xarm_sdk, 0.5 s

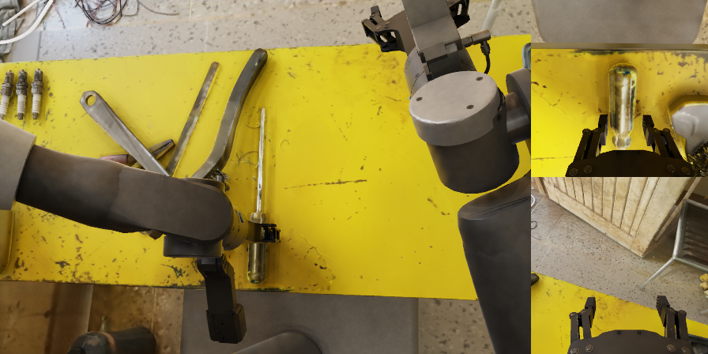R 457 -221 248, 75 12 -65, 28 -95 15, 72. L 217 2 21, 1 0 -100, 0 100 0, 41. Camera 156 -206 843, 18 23 -96, 4 -97 -22
right.set_servo_cartesian([456.7, -220.6, 247.8, 166.8, -48.3, 26.4])
right.set_gripper_position(850)
left.set_servo_cartesian([216.8, 2.4, 20.9, 179.8, 0.7, -179.8])
left.set_gripper_position(487)

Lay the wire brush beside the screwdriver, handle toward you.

right.set_servo_cartesian([446.7, -196.5, 236.1, 154.1, -38.0, 48.0])
left.set_servo_cartesian([216.0, 6.8, 89.1, 179.8, 0.7, -179.8])
left.set_gripper_position(500)
